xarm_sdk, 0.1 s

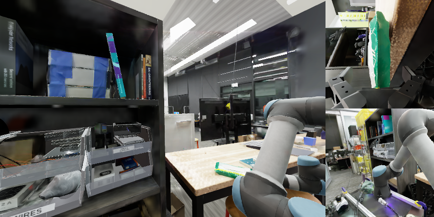R 331 -394 19, 83 56 -5, -5 -3 -100, 85. Camera -71 473 459, 89 -45 2, -45 -89 -1
arm.set_servo_cartesian([330.8, -393.7, 18.9, -93.2, 0.0, -56.1])
arm.set_gripper_position(849)

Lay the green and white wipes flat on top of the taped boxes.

arm.set_servo_cartesian([343.0, -383.7, 19.6, -93.3, 0.0, -56.0])
arm.set_gripper_position(850)
